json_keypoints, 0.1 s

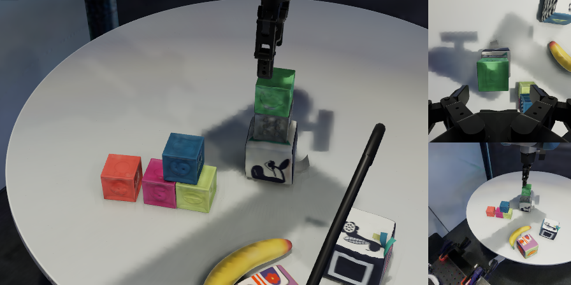R 720 -43 228, -1 0 -100, -94 -34 1, 85. Camera 5 -408 750, 64 41 -65, 54 -84 0
{"arm": {"points": [721.0, -43.6, 348.0, 769.4, -25.8, 227.7, 670.8, -61.1, 228.4]}}

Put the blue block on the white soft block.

{"arm": {"points": [660.2, -6.2, 330.4, 709.6, 11.9, 210.5, 611.4, -24.5, 210.3]}}
